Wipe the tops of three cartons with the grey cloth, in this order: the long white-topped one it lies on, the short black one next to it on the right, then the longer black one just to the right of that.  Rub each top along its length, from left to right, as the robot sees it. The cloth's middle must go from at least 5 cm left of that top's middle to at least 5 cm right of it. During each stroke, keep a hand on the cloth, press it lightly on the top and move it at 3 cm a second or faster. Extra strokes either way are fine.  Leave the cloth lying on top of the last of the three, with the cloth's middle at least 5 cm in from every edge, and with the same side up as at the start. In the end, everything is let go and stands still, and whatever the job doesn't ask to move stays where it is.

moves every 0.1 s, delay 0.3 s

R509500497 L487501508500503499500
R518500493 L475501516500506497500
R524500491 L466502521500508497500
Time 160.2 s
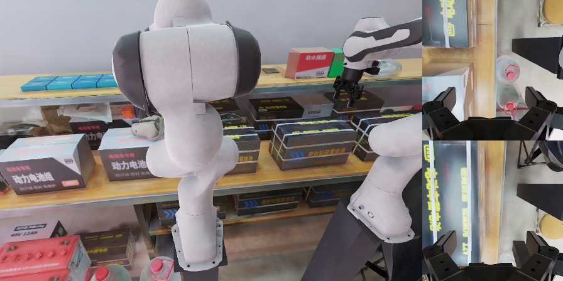C536 R646612475502600501516500401085e662528358 L474614449500600498514498401085e491529333

R530500487 L458505526499509497500
R533500483 L455508529497509497500
R532501481 L457510529497509497500
R532501479 L456512530497510498500
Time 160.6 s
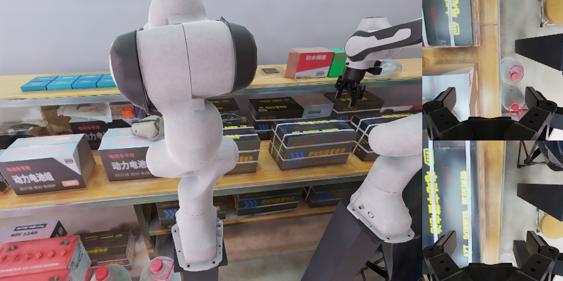C536 R649612476501600501515500401085e662528357 L469613452503600501510500400085e489528336

R532501479 L455513531497510498500
R530501479 L457512529497510498500
R530501479 L456513529497510498500
R530501479 L457514530498510497500
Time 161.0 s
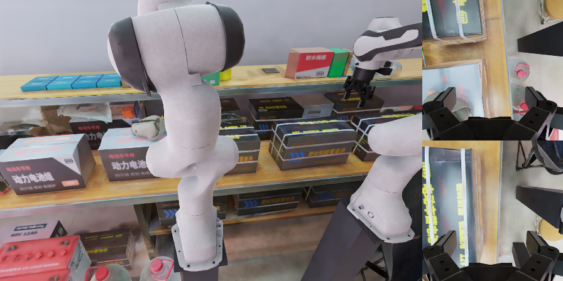C536 R657612473501600501515500401085e662530354 L458614459507600500501500400085e486524346

R529501480 L459515530498510497500
R530501480 L461517531498510496500
R530501480 L462518532498510495500
R529502480 L463518532499509495500
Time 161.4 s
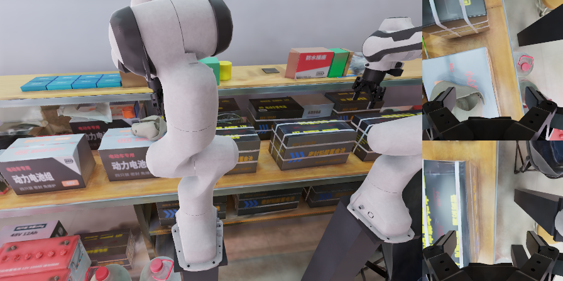C536 R665612470501600501515501401085e662532350 L445617466509600498492499400085e482521359

R529502480 L462520532499509495500
R528502480 L461521531499509495500
R526502481 L463521529498509495500
R519502483 L472517523498507496500
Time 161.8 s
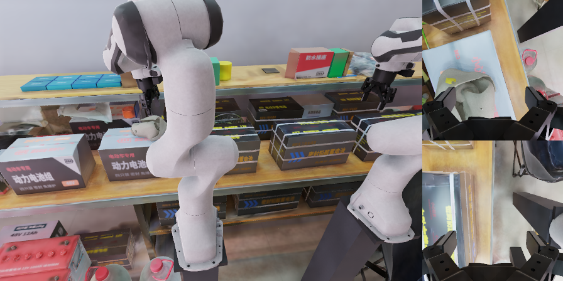C536 R674611467501600501515501401085e661534347 L434621473513599497483499401085e478521373

R516502484 L476515519498506497500
R514502485 L480513516498506497500
R514502486 L482511514499505496500
R513502486 L483510512499505496500
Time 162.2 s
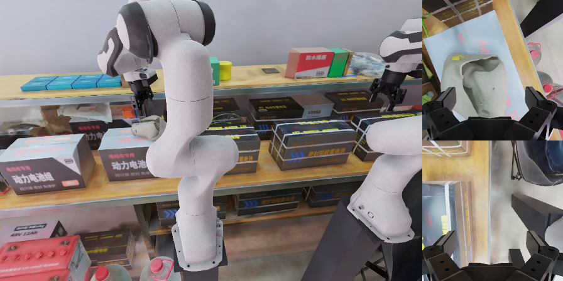C536 R681611464501600501515501401085e660535346 L424626480515599496476500403085e475523387

R511502486 L485509510499504496500
R510502487 L487509508499503497500
R508501488 L490508508499503497500
R508501488 L491508507499503497500
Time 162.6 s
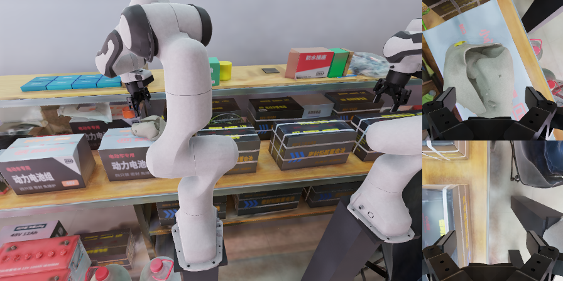C536 R684611463501600501515501401085e660535345 L419628484516599495471500404085e474525394

R508501488 L491507507499503497500
R508501488 L491507506499503497500
R506501488 L493506505499502497500
R505501489 L495506504499502497500
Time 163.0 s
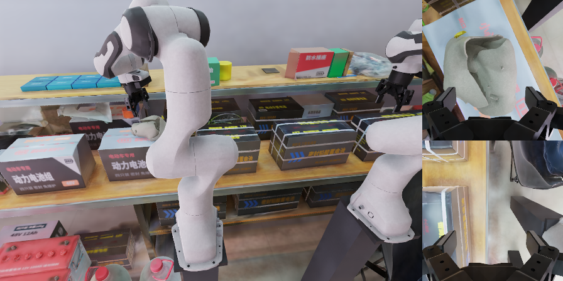C536 R686612462501600501515501401085e659536345 L416630485517598495469500405085e472526398

R503501490 L497505503499501497500
R503501490 L499504502499501497500
R503502490 L499503502
R503502490 L499503501
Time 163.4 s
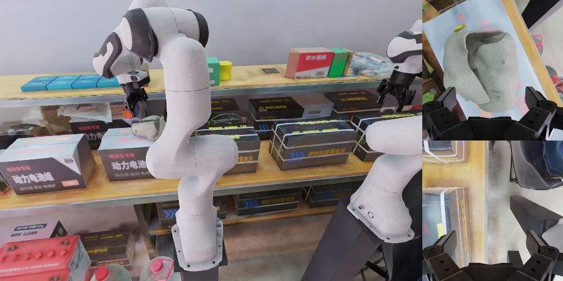C536 R687611462501600501515501401085e659536344 L415631486517598494468500405085e472527400

R502501492 L498503501
R501501494 L498503501
R500500497 L499502501
hold
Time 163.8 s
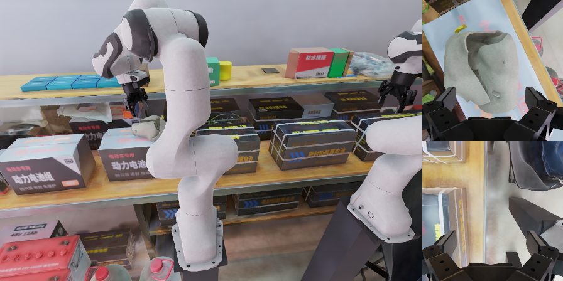C536 R688612460501600500516500401085e659536343 L415631486519598494468500405085e471528401

hold
hold
hold
hold
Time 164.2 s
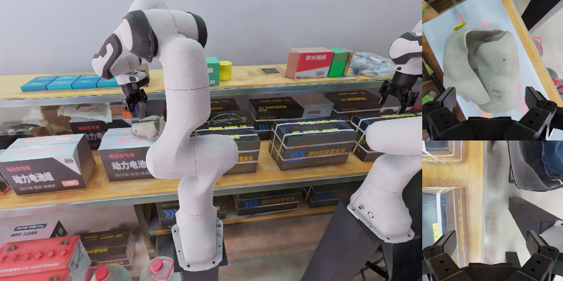C536 R688612459501600501516501401085e659538342 L414632487520598493467500405085e471529402

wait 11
L503514499500497500500
L505529498500495500500
L507540498500495501500
L507547498500496501500
L507546500500497502500
L506542502
L504535503
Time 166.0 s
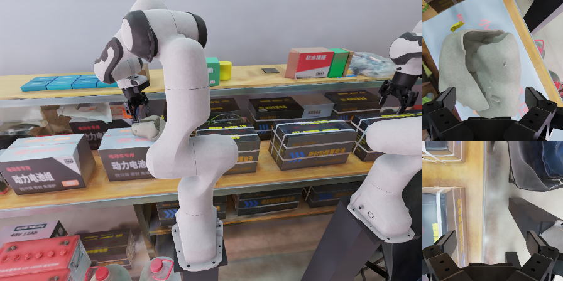C536 R688612459501600501516501401085e659538342 L416637486521598494470501405085e471529403

L503529504
L502523504
L501519504
L500514504
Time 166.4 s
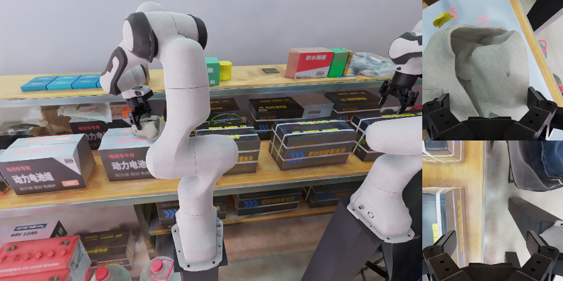C536 R688612459501600500516500401085e659537342 L418648485521598494471500404085e471530405

L499511504
L499510504500500501460
L499510504500500501460
L499509504500500501460
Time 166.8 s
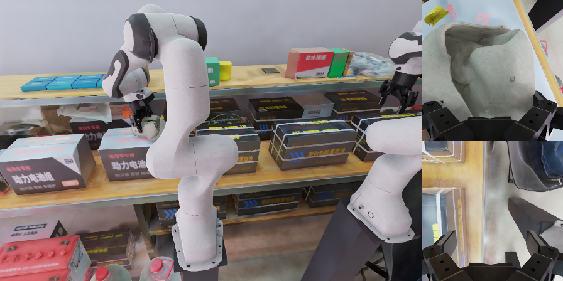C536 R688612459502600500516500401085e659537342 L419651485521598494472500404085e471531406

L498509501499501501460
L498510500499500501460
L498509500499500500460
L498509500499500500460
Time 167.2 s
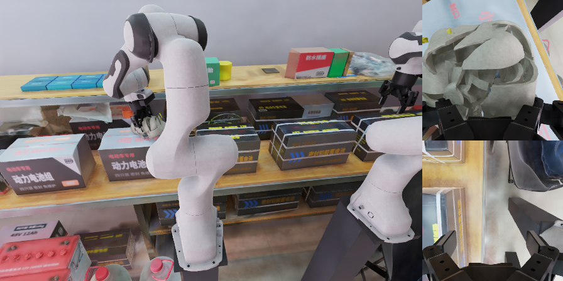C536 R688612459502600500516500401085e659537342 L419651486520598495472501404065e471531407

L498509500
L498509500
L498508500
L498508500
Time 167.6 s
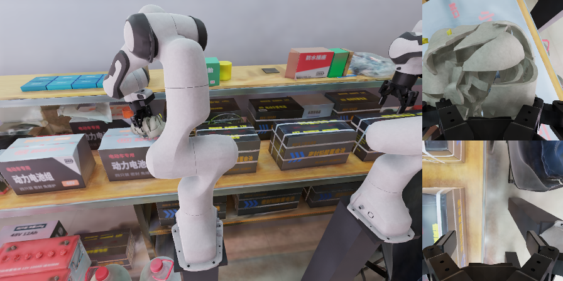C536 R688612459502600500516500401085e659537342 L419651486520598495472501404065e471531407

L491496498499499501490
L485483496499497501490
L470481493499494500490
L458480488499491500490
L452481486499490500490
L450486486498489500490
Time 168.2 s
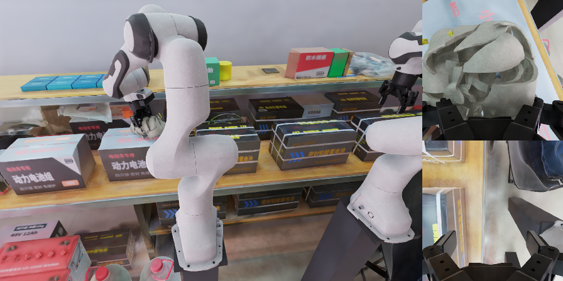C536 R688612459502600500516500401085e659537342 L417650486520598495473501404065e470531407

L451491488498489499490
L454495491498489499490
L454501493498489499490
L456504494498489499490
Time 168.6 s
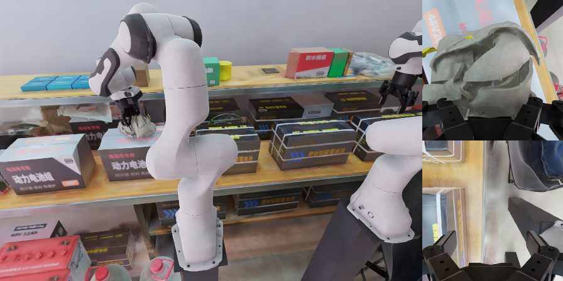C536 R688612459502600500516500401085e659537342 L404646481520598498482501402064e467531406

L460505494498490499490
L466503496498492499490
L481505499499495499490
L493507502499497499490
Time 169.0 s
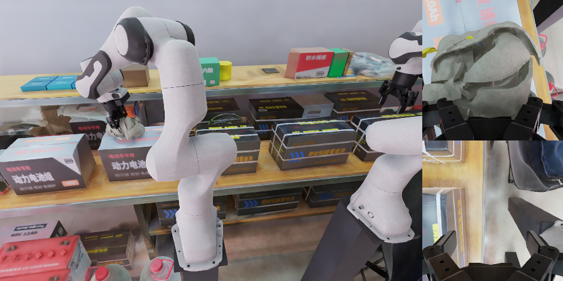C536 R688612459502600500516500401085e659537342 L391647477520598500492501400064e463534408

L502508504
L504509504
L505510504
L507512504
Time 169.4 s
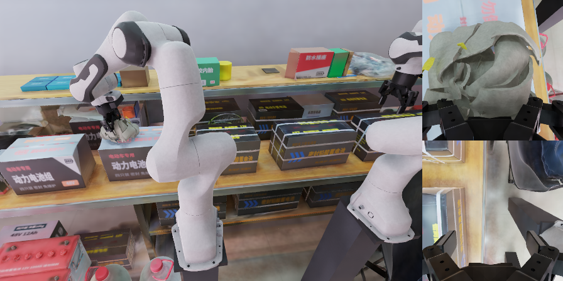C536 R688612459502600500516500401085e659537342 L386650476520598500497501400064e460536411

L508513504
L509514504
L510514504
L510513503
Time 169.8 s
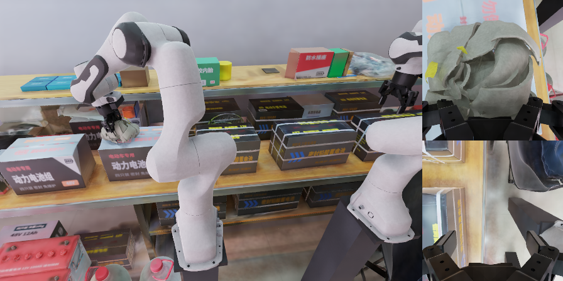C536 R688612459502600500516500401085e659537342 L386651476520598500498501400064e460537411

L510513503
L510512503
L510512503
L510512503
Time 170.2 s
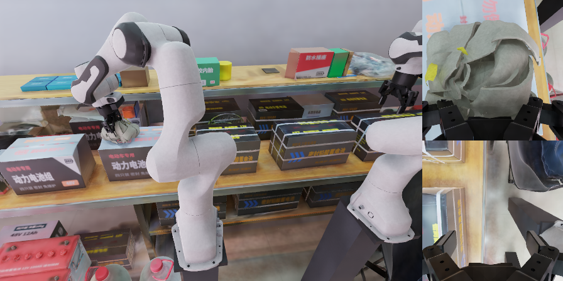C536 R688612459502600500516500401085e659537342 L386651476520598500498501400064e460537411

L510512503
L510512503
L510512503
L525513505499498499490
L540514507499497499490
L554514508499496499490
L556514506499496499490
L563512504498496498490
L566512500498495497490
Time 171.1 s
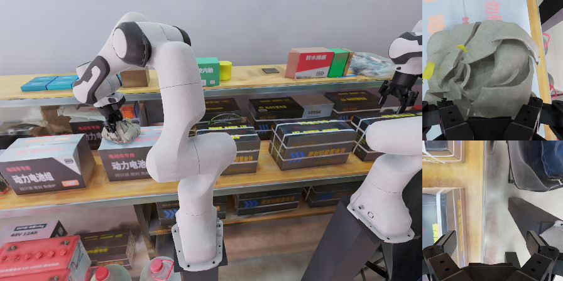C536 R688612459502600500516500401085e659537342 L388652478519598501499501400064e461536411

L569512498498495497490
L561511495498496497490
L563511494497496497490
L564511493497495497490
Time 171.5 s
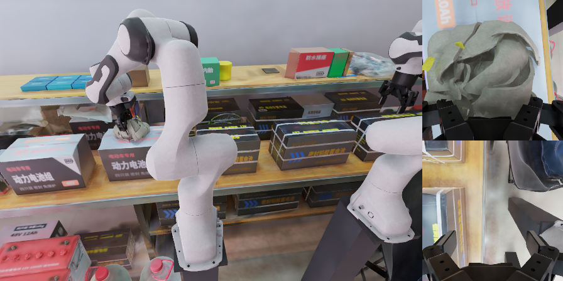C536 R688612459502600500516500401085e659537342 L400652482518598503502502400064e465533409

L567511493497495498490
L560511492497496498490
L561511491496497498490
L562511490496497498490
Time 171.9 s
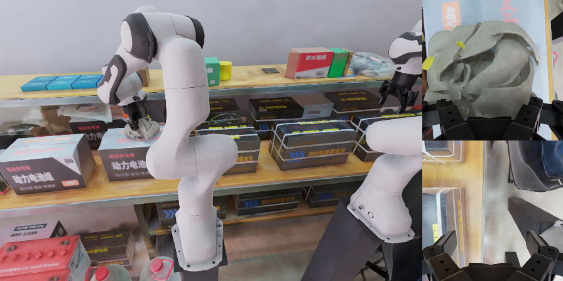C536 R688612459502600500516500401085e659537342 L413652484519598504506503400064e470530405

L565511490496496499490
L558511488496497499490
L564496486496497499490
L570481485496496499490
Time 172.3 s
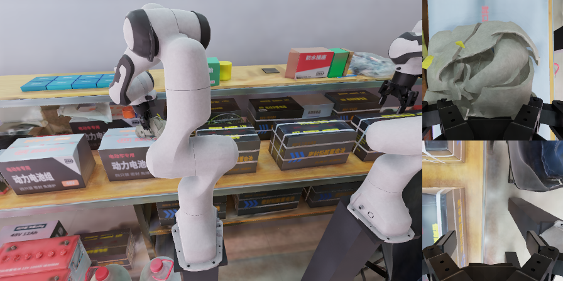C536 R688612459502600500516500401085e659537342 L425652486520598506510504401064e473528401

L569474485496496499490
L563469486497497500490
L553467486499497501490
L538471486499497501490
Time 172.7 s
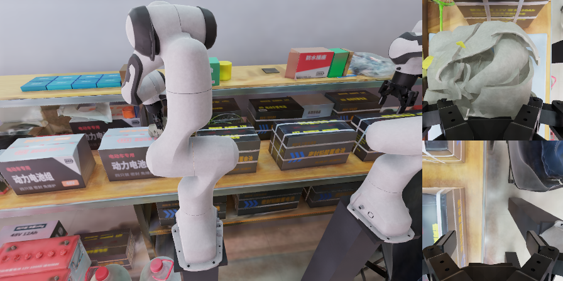C536 R688612459502600500516500401085e659537342 L442651487521598505514502401064e477525396

L536476487499496501490
L538481488499496501490
L544484489499496502490
L538486490499497502490
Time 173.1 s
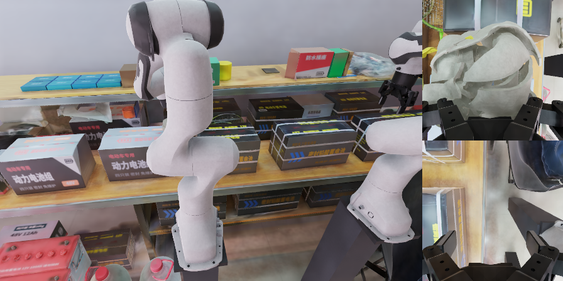C536 R688612459502600500516500401085e659537342 L458645486521598504517501402064e480523388

L537495491500497502490
L535503492501496502490
L537510493501496502490
L532508494501496502490
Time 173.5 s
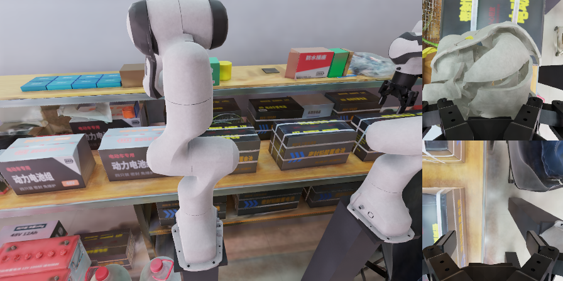C536 R688612459502600500516500401085e659537342 L471644485522597503520499402064e482522384

L533512496501496501490
L534516498501495500490
L538523497500495500490
L534525495499496500490
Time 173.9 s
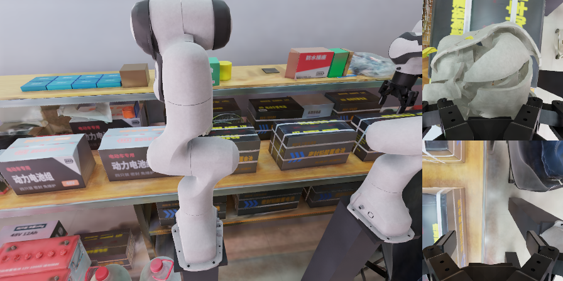C536 R688612459502600501516500401085e659537342 L481648484520598504522500403064e484521384

L541525495497496500490
L547525496496496500490
L553523500497496500490
L544517503498496500490
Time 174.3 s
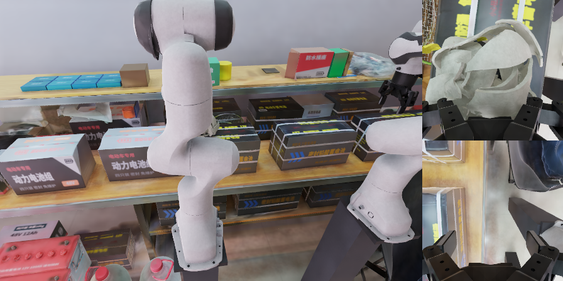C536 R688612459502600501516500401085e659537342 L489650486520598509526503404064e485522385

L545514503497496500490
L547514502496496500490
L553514503496496500490
L547514503496497500490
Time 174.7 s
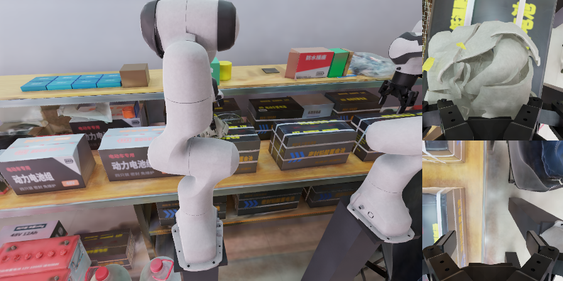C536 R688612459502600501516500401085e659537342 L501653486520598509530503405064e488522387

L548514504497496500490
L548514505497496501490
L552514505497496501490
L546514504496497501490
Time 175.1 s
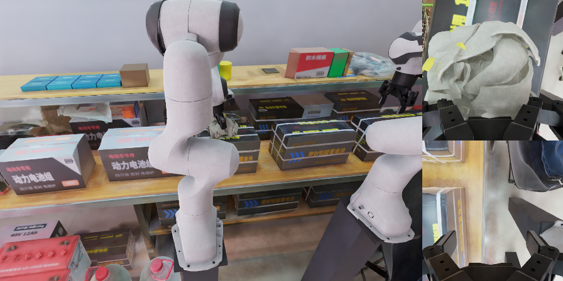C536 R688612459502600501516500401085e659537342 L513653487520598510533503406064e490522388

L546514505496497501490
L546514506497497502490
L550514507497497502490
L544514506497497502490
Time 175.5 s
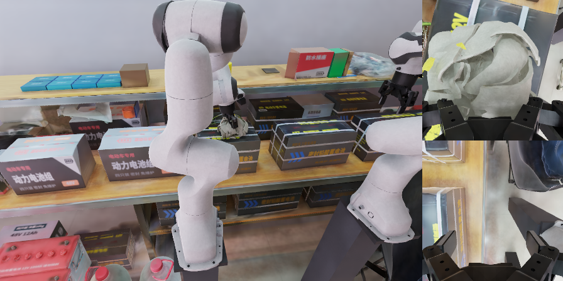C536 R688612459502600501516500401085e659537342 L526653488521597510537502407064e493523391

L546514506498497501490
L547514507499497499490
L551514507500497498490
L540514505
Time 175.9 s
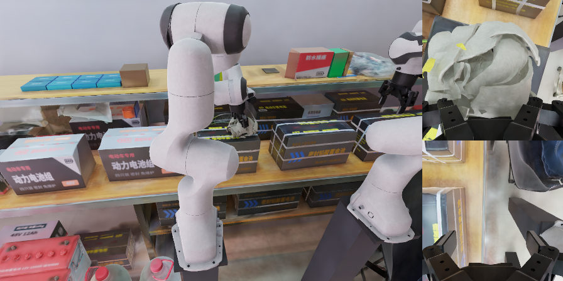C536 R688612459502600501516500401085e659537342 L539653490521597510540501409064e496524394

L547499505499497498490
L555483506499496496490
L567471507500495495490
L574461509501494494490
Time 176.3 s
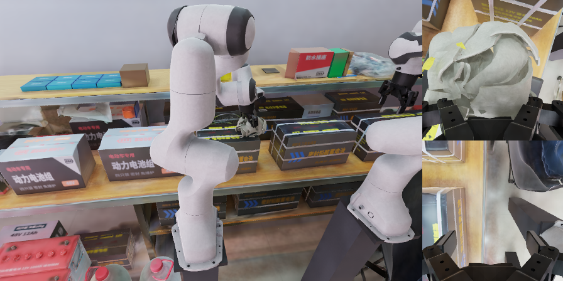C536 R688612459502600501516500401085e659537342 L550653491523596513543502410063e499526397

L568468510502494495490
L559478512502495496490
L551489512502495497490
L539496513502496498490
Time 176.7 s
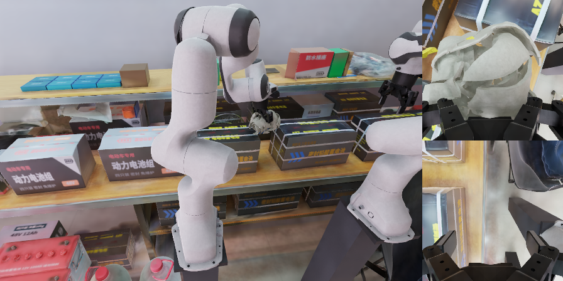C536 R688612459502600501516500401085e659537342 L569645492528595515547500412063e502527397

L540498514502496498490
L543498514503496497490
L549496515504496496490
L543496513503496497490
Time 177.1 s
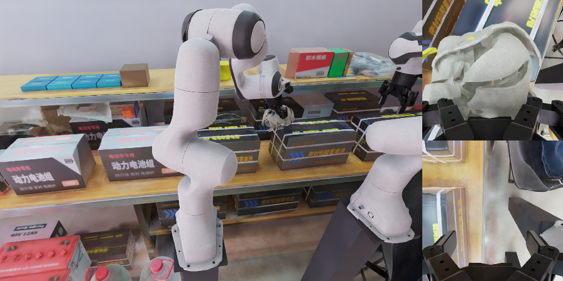C536 R688612459502600501516500401085e659537342 L583642493532593518551499414063e506528399

L544502512503496497490
L544508513503496497490
L546512514504496497490
L539511514504497498490
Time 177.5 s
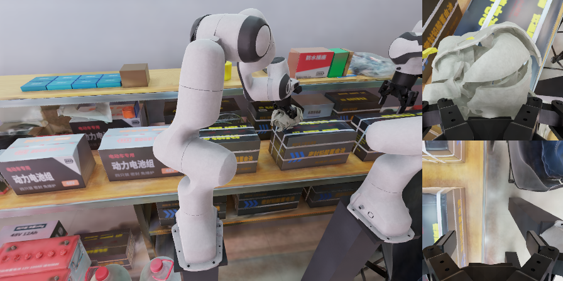C536 R688612459502600501516500401085e659537342 L595642495535591521554499416063e511531403

L539516514504497498490
L538519515504497497490
L540522516504497497490
L535518514503497498490
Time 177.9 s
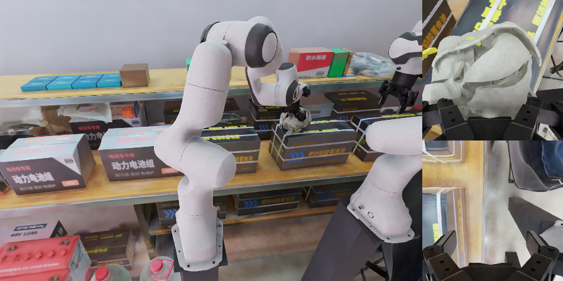C536 R688612459502600501516500401085e659537342 L607647495537590524556499417063e517536407

L539517513
L545517512
L552518511
L546518509
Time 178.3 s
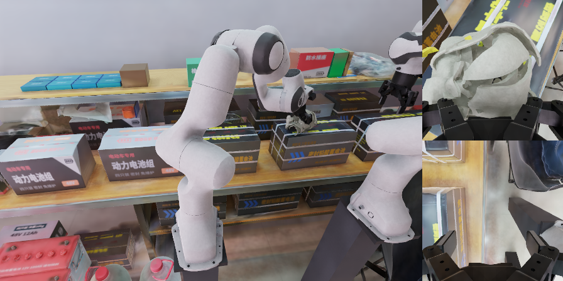C536 R688612459502600501516500401085e659537342 L616651498540588528558499419063e523542411

L548517509
L549517509
L552517510
L546517509
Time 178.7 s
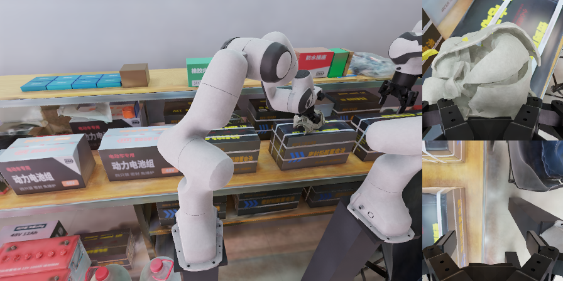C536 R688612459502600501516500401085e659537342 L628651500541587529558500419063e530547412

L548517509
L549517509
L551517509
L545517509
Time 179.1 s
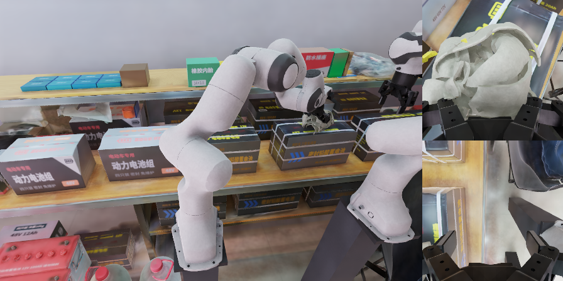C536 R688612459502600501516500401085e659537342 L640651502541587528558499419063e536554413

L542517509
L537517508
L533517508
L529517507
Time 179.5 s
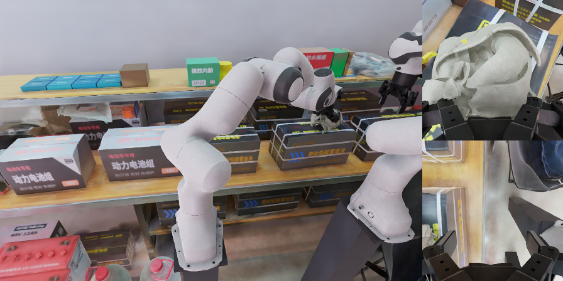C536 R688612459502600501516500401085e659537342 L652651503541587528558499418063e543563414

L524517506
L520517504
L517517503
L515516503
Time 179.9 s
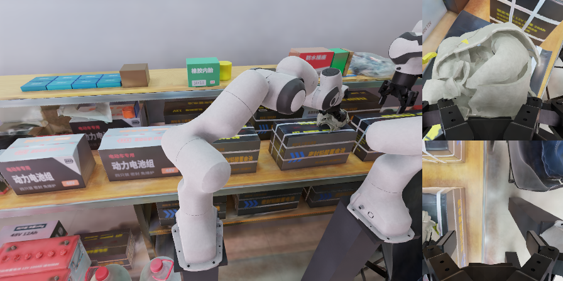C536 R688612459502600501516500401085e659537342 L661651505541587527557499418063e547572416

L514516502
L514516502
L512516501
L508516501
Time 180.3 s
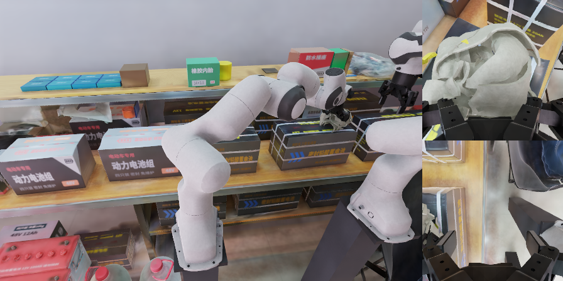C536 R688612459502600501516500401085e659537342 L665651506541587527557499418063e549578416

L505516500
L503516500500498502490
L501516499500498502490
L501516499500498503490
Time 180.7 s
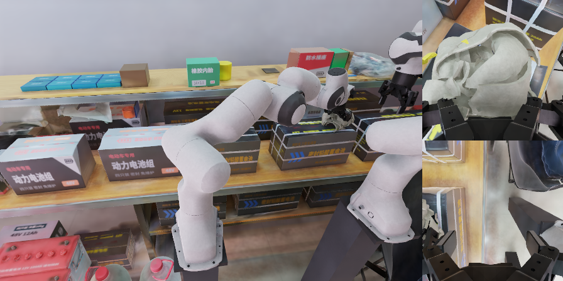C536 R688612459502600501516500401085e659537342 L668651506541587527557499418063e550583417

L501516499500498503490
L501516499500498503490
L501516499500498502490
L500516499500498502490
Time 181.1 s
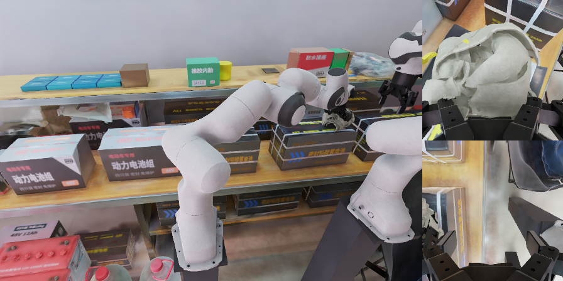C536 R688612459502600501516500401085e659537342 L668651507541587527557499418063e550583417

L500516499500498502490
L500505499500498502490
L500494500500498502490
L500495500500498502522
L499495500500498503522
L499496500500498503522
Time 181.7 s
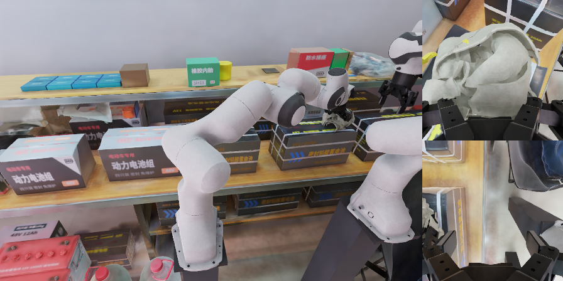C536 R688612459502600501516500401085e659537342 L668651507541587527557499418063e550584417

L499496500500498502515
L500495502501497502500
L499494504501497501500
L499494504
